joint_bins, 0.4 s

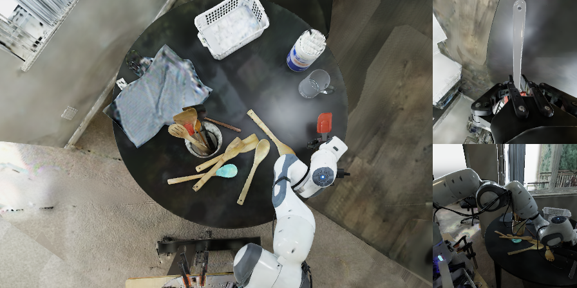R joints -36 71 -2 -72 8 175 -42, 665 -521 73, 42 -33 -85, 8 94 -33, 23. Camera 578 -54 1390, 7 -1 -100, -5 -100 0

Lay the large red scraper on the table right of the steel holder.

116 149 148 152 123 134 113 0
